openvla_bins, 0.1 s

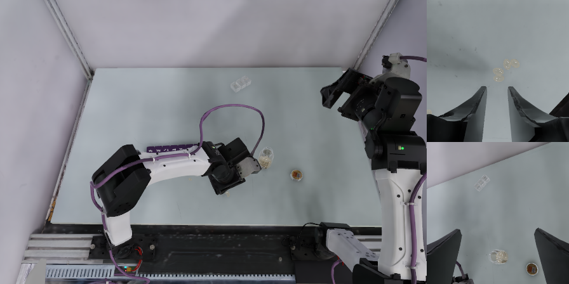R 318 -119 740, -4 -65 76, 93 26 27, 85. L 27 151 980, 28 39 88, 37 80 -48, 24. Camera 963, -1 -51 -86

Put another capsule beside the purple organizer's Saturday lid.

128 128 128 128 128 128 255 128 128 129 128 128 128 72
